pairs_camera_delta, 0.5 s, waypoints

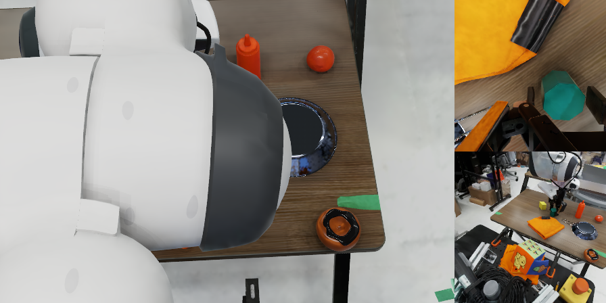R -101 -62 1058, 0 47 88, -84 -48 25, 58. Camera 930, 0 -47 -88

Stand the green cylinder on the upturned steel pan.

rotation rx=+0.0 ry=+0.0 rz=+0.1 grip=-54
